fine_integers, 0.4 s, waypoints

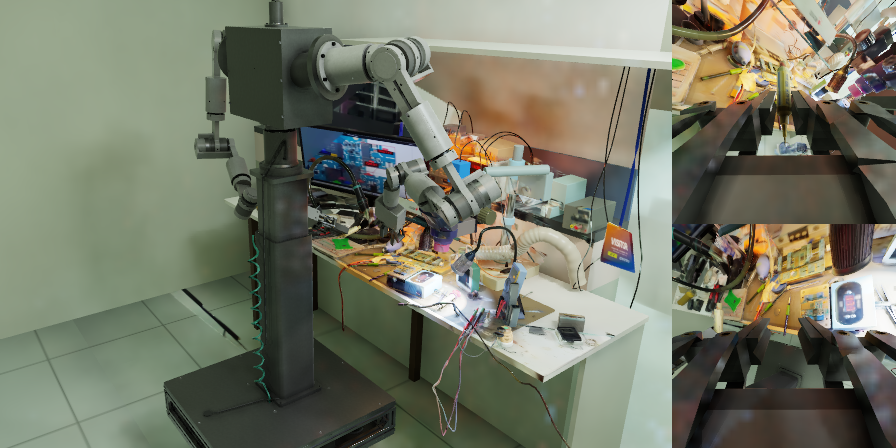R 352 -160 199, 41 49 -77, 24 -87 -42, 33. L 313 42 167, 81 -40 -44, -10 -82 57, 17. Base. Camera -858 -1523 907, 55 76 -34, 81 -59 0
35222,-16019,19916,-25623,-1826,-6518,3258,31325,4245,16727,22491,2519,11944,1704,0,0,0

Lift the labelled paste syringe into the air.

34899,-15783,19716,-25622,-1828,-6524,3472,31207,4084,16727,22491,2519,11944,1024,-23,-25,2
